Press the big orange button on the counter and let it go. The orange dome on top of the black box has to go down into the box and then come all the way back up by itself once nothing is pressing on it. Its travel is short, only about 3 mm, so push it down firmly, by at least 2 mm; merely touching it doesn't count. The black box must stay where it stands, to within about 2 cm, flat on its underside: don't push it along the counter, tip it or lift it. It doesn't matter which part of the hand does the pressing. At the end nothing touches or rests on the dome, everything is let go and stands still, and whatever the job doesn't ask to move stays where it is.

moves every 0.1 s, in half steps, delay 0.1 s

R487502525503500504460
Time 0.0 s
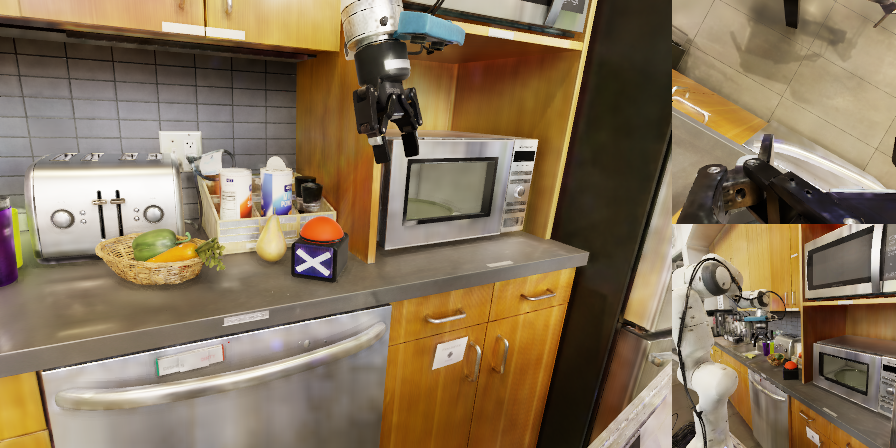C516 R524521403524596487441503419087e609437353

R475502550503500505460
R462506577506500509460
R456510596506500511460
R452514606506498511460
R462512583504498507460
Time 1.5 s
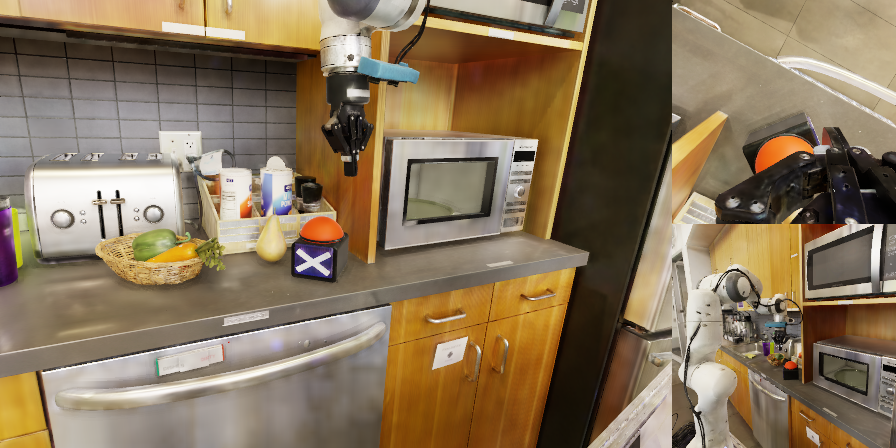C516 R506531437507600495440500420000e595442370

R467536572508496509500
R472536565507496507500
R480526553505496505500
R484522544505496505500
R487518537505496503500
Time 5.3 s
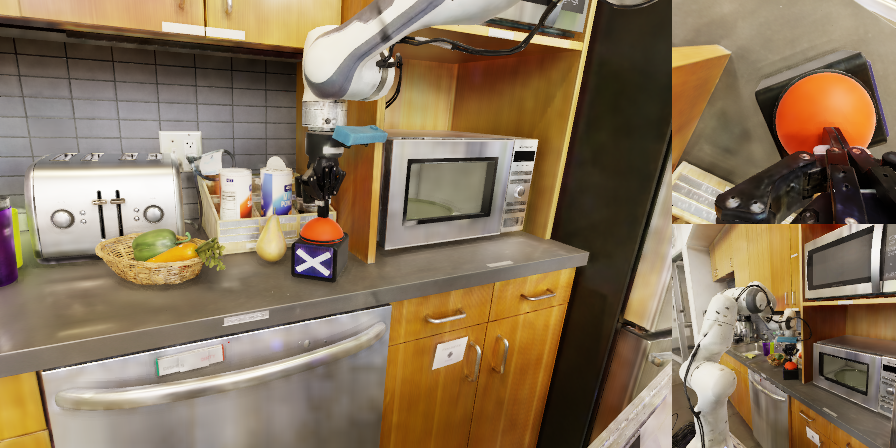C516 R495556456501600499442500418000e583452385

R500512492
R502512491
R502512491
R502512491
R502510491
R502510491
R502510491
R502510491
R502510491
R502510491
R502510491
R502490491
R504468489
R506438480500504502540
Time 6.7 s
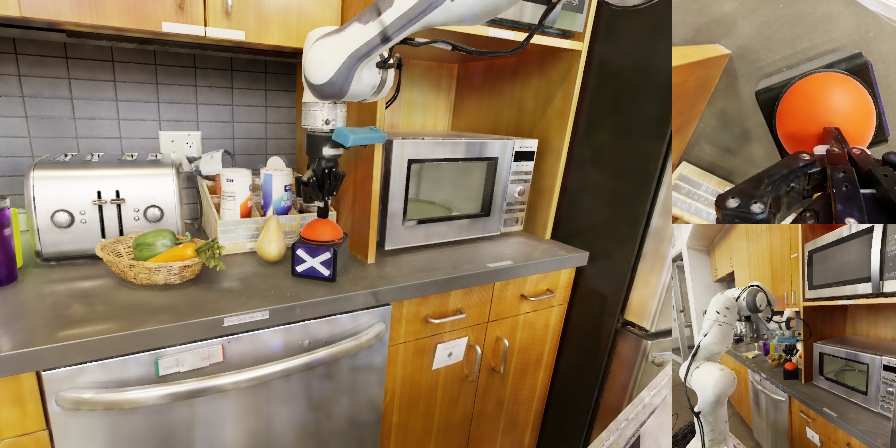C516 R494556456501600500442500418000e583451384

R511410473500504502540
R517398464498504500540
R526398456498504498540
R525422462496504499540
R522450469496504499540
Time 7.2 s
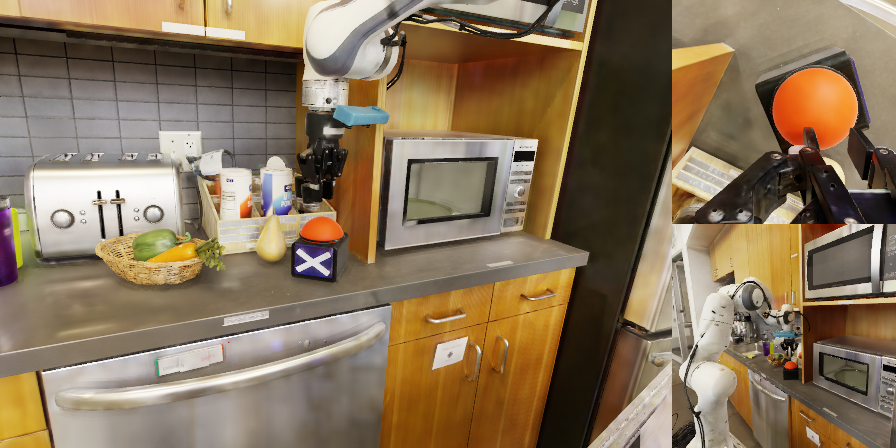C516 R494543453499600503442502419039e586449381

R519472474494504499540
R518484476493504497539
R516486478493504497530
R514484479494502499521
R511482482494502499512
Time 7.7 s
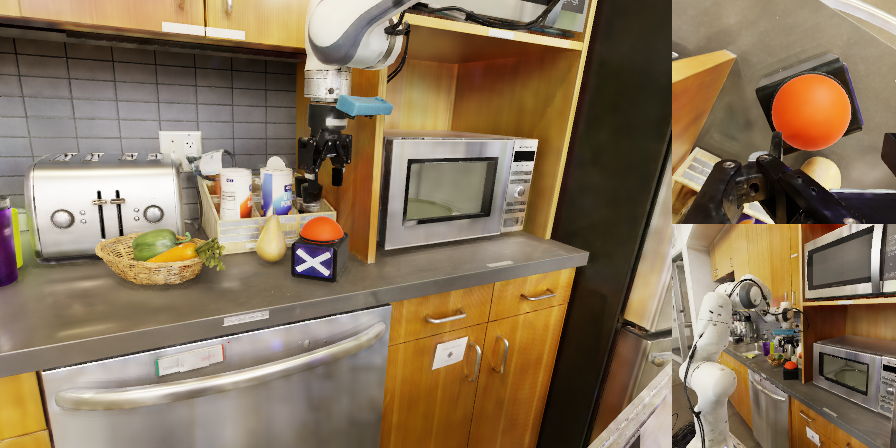C516 R496542452500600501442501419085e588447379

R508484488
R507490493
R502496498
R500502502
R500504502
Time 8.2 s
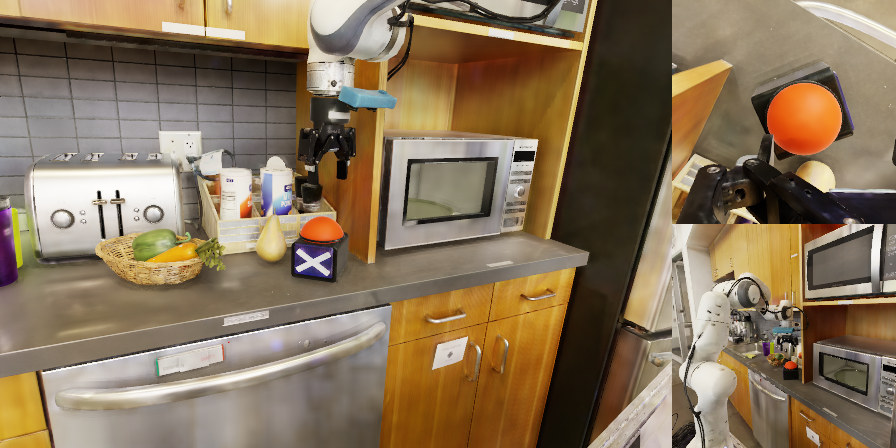C516 R497539450500600500441500419088e589446378

R499504504
R499504504
R499502504
R497502505
R496502503
R496502503
R496502503
R496502503
R496502503
R496502503
R496502503
R496502503
R496500503
R496500503
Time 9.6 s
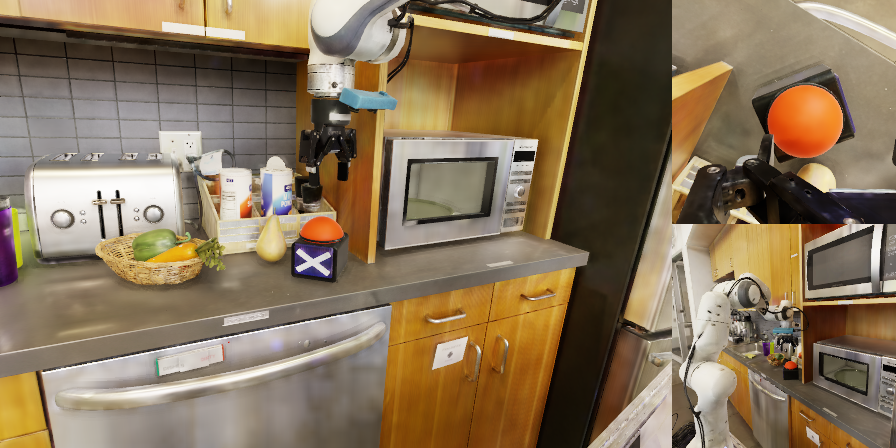C516 R497540450501600499441500419088e589446378

R496498503
R496498503
R496498503
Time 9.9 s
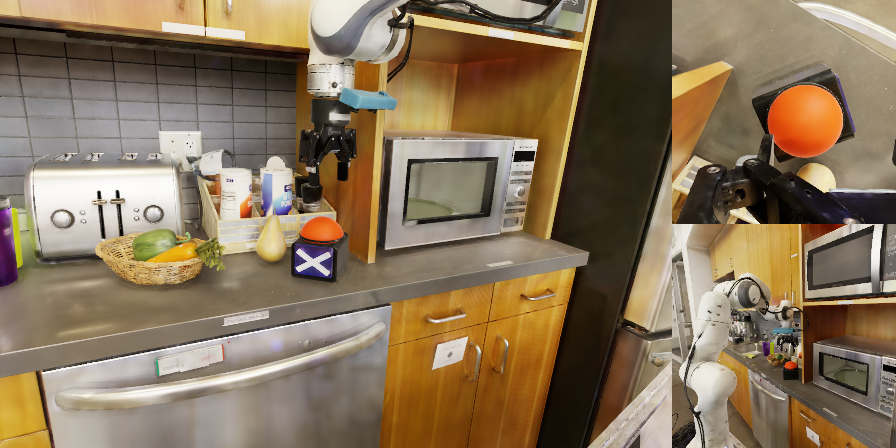C516 R497540450501600499441500419088e589446378

done
